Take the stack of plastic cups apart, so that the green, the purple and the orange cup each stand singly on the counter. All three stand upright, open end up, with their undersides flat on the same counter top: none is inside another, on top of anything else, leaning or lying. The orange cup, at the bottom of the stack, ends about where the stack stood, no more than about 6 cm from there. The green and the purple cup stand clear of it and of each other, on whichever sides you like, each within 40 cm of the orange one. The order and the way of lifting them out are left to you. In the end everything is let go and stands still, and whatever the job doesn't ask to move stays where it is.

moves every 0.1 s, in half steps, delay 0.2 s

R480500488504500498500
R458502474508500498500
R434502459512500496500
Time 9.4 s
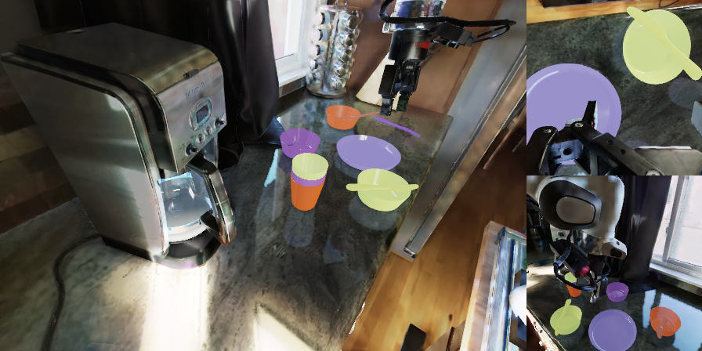C538 R576568392500597475428482433088e637461313

R421502447514500496500
R419502441514500496500
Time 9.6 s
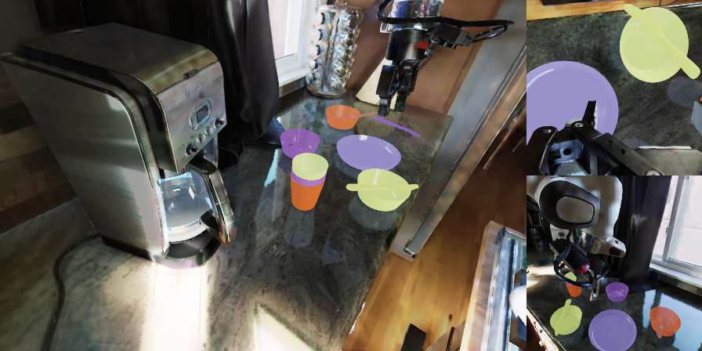C538 R573568391500597476428483432088e637461313

R444500457512502496500
R450498459512502496500
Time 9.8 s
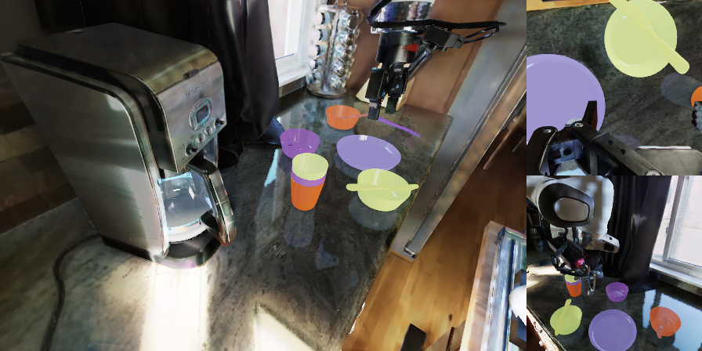C538 R566568387501598479429485431088e636461313

R448498459514502496500
R438498453516502496500
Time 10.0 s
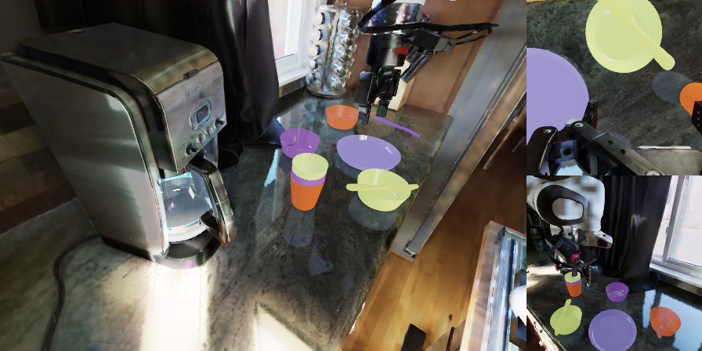C538 R560568384501598481429488430088e635461312

R446498457514502496500
R442500455514502494500
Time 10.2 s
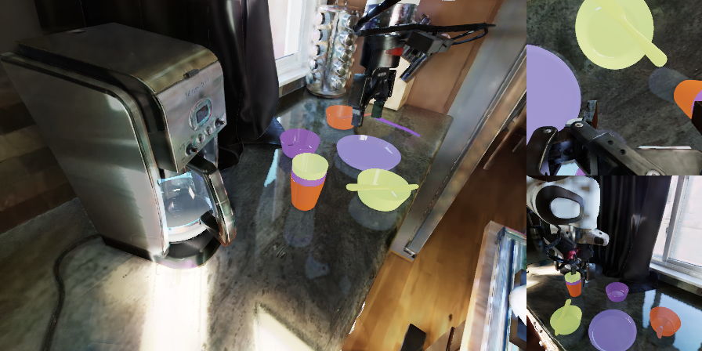C538 R556568381502599483429490430088e635461312

R440502457516502494500
R432504455516502494500
